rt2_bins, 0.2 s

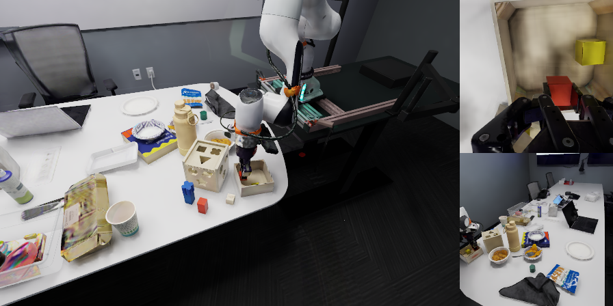R 439 352 58, 2 2 -100, 25 97 3, 29. Camera 710 888 732, -27 -68 -68, -93 36 0

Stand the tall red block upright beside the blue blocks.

0 132 134 145 130 126 124 254
